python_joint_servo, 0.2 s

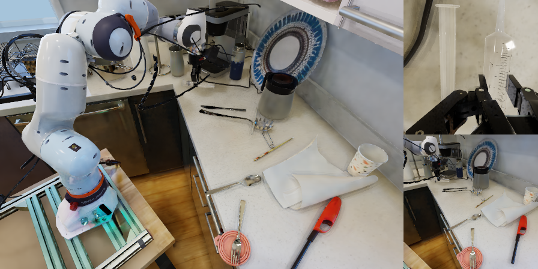R joints 18 28 -4 -90 2 117 -114, 660 184 60, -2 0 -100, -80 -61 2, 30. Camera 38 -571 658, 46 53 -71, 75 -66 0
arm.servo_j([0.322, 0.486, -0.063, -1.566, 0.042, 2.045, -1.987])
arm.gripper.move(0.030)

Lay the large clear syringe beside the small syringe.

arm.servo_j([0.333, 0.506, -0.068, -1.599, 0.043, 2.112, -1.947])
arm.gripper.move(0.000)
